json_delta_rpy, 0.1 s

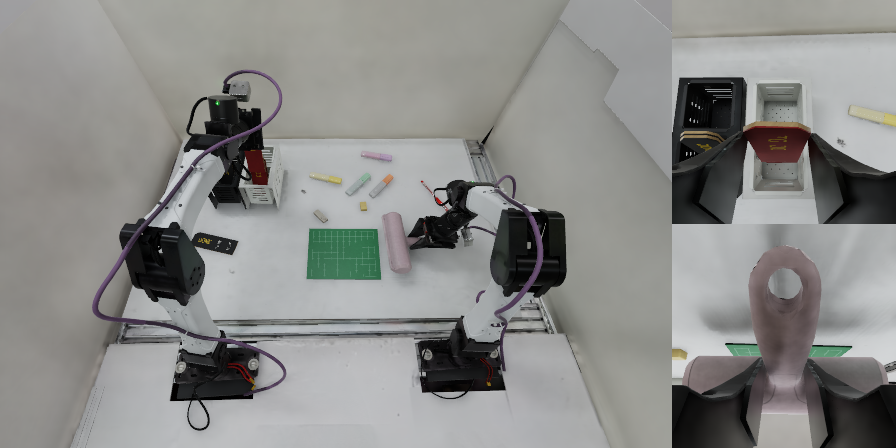R 306 -236 54, -1 34 -94, -100 -2 0, 29. L 541 225 261, 88 -5 -48, -7 -100 -1, 49. Camera -110 19 852, 52 -3 -85, -4 -100 0

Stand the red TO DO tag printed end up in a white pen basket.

{"right": {"grip": 0.00}, "left": {"position": {"x": -2.7, "y": 1.0, "z": -14.3}, "rotation": {"roll": 0.0, "pitch": 0.2, "yaw": 0.0}, "grip": 0.43}}
